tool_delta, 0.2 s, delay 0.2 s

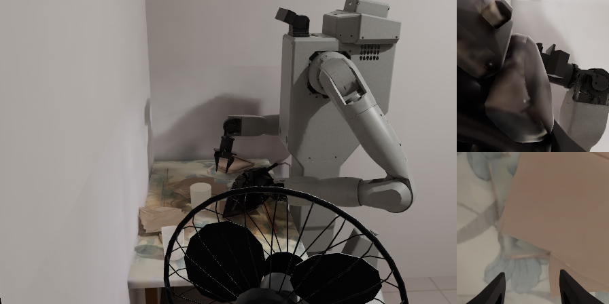R -31 817 1999, -19 96 -19, -98 -20 -6, 43. L 79 754 1793, -55 3 84, -6 -100 0, 25. Camera 893, 0 34 94, 100 0 0

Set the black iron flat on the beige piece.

R498502499500500500501 L499498500501500499516
